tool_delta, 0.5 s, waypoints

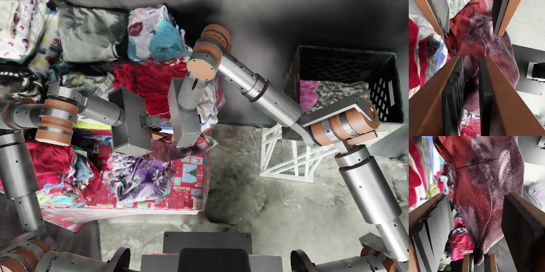R -79 735 300, -26 96 -5, 19 0 -98, 35. L -130 726 288, 44 89 9, 20 0 -98, 10. Camera 1268, 0 93 36, 100 0 0

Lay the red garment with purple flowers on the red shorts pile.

R521498487500501501516 L498499496499499503490
